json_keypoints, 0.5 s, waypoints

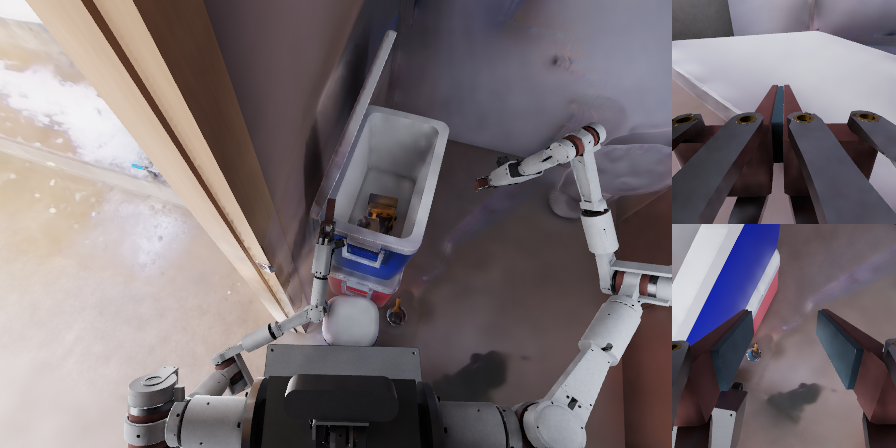R 609 -414 867, 36 7 -93, 19 -98 0, 49. L 525 36 898, 83 -13 54, 52 -16 -84, 0. Camera 41 -2 1716, 46 3 -89, 2 -100 -2
{"right": {"points": [566.5, -422.3, 978.7, 602.8, -380.1, 867.0, 615.8, -447.7, 866.9]}, "left": {"points": [425.3, 51.6, 832.5, 530.2, 34.7, 889.2, 519.7, 37.9, 906.0]}}

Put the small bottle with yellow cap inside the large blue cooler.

{"right": {"points": [565.4, -424.6, 979.2, 601.8, -382.7, 867.2, 614.9, -451.4, 867.6]}, "left": {"points": [421.1, 44.8, 832.9, 526.6, 25.4, 887.5, 516.4, 28.4, 904.5]}}
